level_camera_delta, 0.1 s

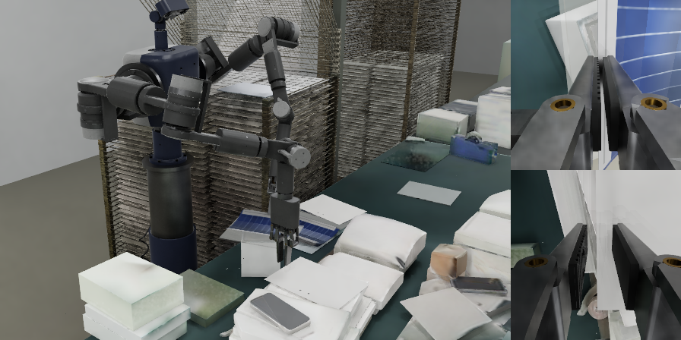R 83 793 1424, 0 100 0, 75 0 -66, 18. L 56 780 1732, -15 88 -44, -31 -47 -83, 3. Camera 951, 0 34 94, 100 0 0

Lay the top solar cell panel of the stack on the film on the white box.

R500500500500500500501 L499502500500500501497
